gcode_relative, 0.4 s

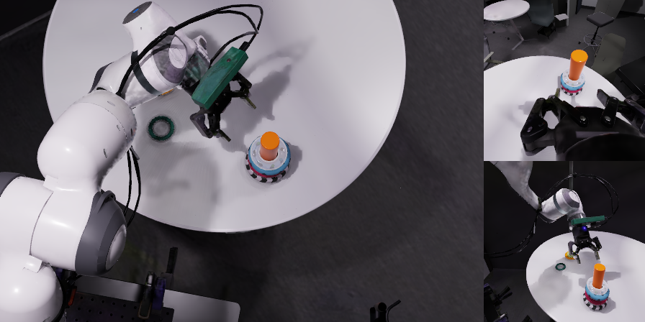R 559 -255 154, -32 -64 -70, -90 44 0, 88. Camera 134 -333 1497, 25 4 -97, 17 -99 0

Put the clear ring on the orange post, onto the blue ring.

G91 G1 X0.2 Y0.1 Z0.6
